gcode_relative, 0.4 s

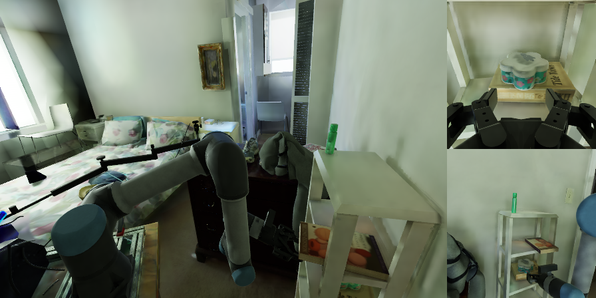R 639 -29 -85, 73 -59 -34, -63 -78 -1, 65. Camera 272 -501 562, 22 90 -37, 96 -27 -9

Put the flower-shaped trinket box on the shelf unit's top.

G91 G1 X0.2 Y0.7 Z0.9 A0.0 B0.0 C0.0 S64.4
